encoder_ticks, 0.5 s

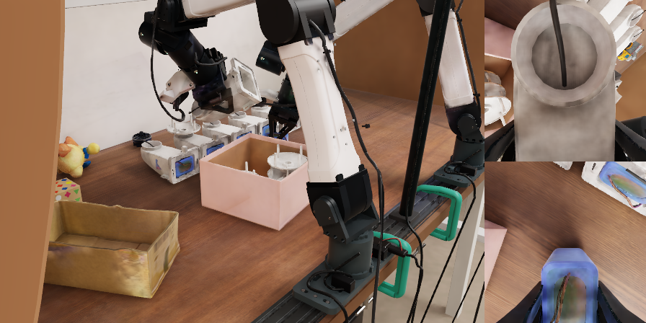R joints 25 111 74 -35 -2 -6, 380 -67 69, 29 17 -94, 51 -86 0, 37. L joints -6 110 96 -66 43 -53, 385 96 201, 7 -70 -71, 67 -49 55, 63. Camera -289 807 480, 61 -69 -40, -75 -66 -1
2335,3309,2895,1654,2026,1983,37,1983,3302,3145,1300,2542,1445,63

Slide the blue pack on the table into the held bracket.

2335,3050,2745,1746,2040,2147,0,1983,3302,3145,1300,2542,1445,21
